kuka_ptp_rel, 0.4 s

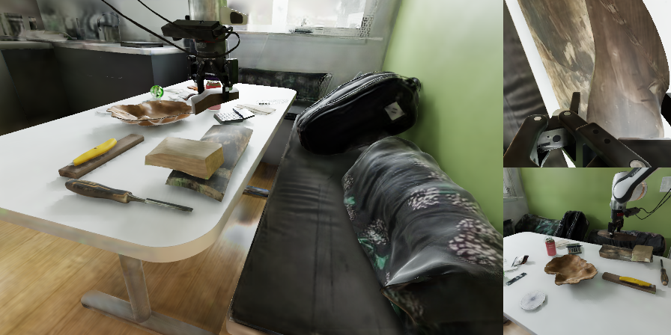R joints -18 36 10 -93 -8 133 -9, 694 -117 151, 4 -2 -100, -6 100 -2, 79. Camera 181 -561 302, 76 46 -47, 54 -84 6

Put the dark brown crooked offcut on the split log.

PTP_REL {A1 -0.16, A2 5.60, A3 -0.59, A4 3.75, A5 -0.38, A6 1.87, A7 -1.18}
GRIP(38.3)
